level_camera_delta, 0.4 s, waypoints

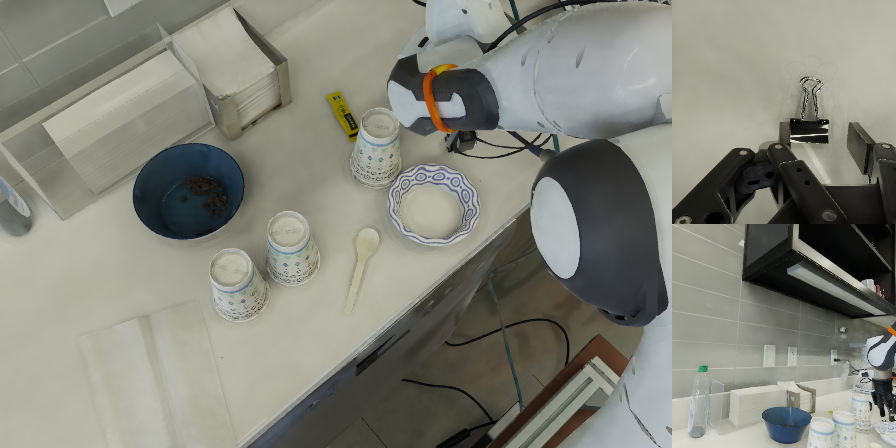R 209 847 594, 18 98 3, 16 0 -99, 48. Camera 882, 0 89 45, 100 0 0

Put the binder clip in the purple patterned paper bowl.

R498523504500503501499
